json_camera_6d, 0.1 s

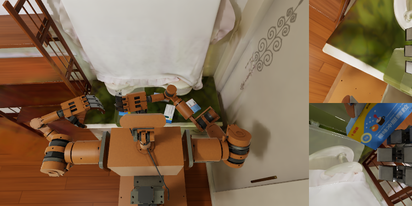R -192 14 1274, -22 -10 97, 72 65 22, 54, tips -130 -47 137, -169 -122 127, -129 -138 130, -105 -163 118. L -462 118 1222, -7 66 75, 24 -72 65, 115, tips -132 40 142, -207 171 112, -182 200 111, -151 224 101. Camera 1270, -2 -48 -87
{"right": {"position": [-0.192, 0.014, 1.274], "rotation": [0.657, -0.750, 0.072, 0.722, 0.654, 0.225], "gripper": 0.054, "thumb": [-0.130, -0.047, 0.137], "index": [-0.169, -0.122, 0.127], "middle": [-0.129, -0.138, 0.130], "ring": [-0.105, -0.163, 0.118]}, "left": {"position": [-0.462, 0.118, 1.222], "rotation": [-0.969, -0.222, 0.107, 0.237, -0.720, 0.652], "gripper": 0.115, "thumb": [-0.132, 0.040, 0.142], "index": [-0.207, 0.171, 0.112], "middle": [-0.182, 0.200, 0.111], "ring": [-0.151, 0.224, 0.101]}}

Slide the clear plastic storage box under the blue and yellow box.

{"right": {"position": [-0.196, 0.016, 1.274], "rotation": [0.658, -0.750, 0.071, 0.722, 0.655, 0.224], "gripper": 0.052, "thumb": [-0.130, -0.047, 0.137], "index": [-0.169, -0.122, 0.127], "middle": [-0.129, -0.138, 0.130], "ring": [-0.105, -0.163, 0.118]}, "left": {"position": [-0.459, 0.118, 1.221], "rotation": [-0.969, -0.222, 0.109, 0.238, -0.717, 0.655], "gripper": 0.114, "thumb": [-0.132, 0.040, 0.142], "index": [-0.207, 0.171, 0.112], "middle": [-0.182, 0.200, 0.111], "ring": [-0.151, 0.224, 0.101]}}
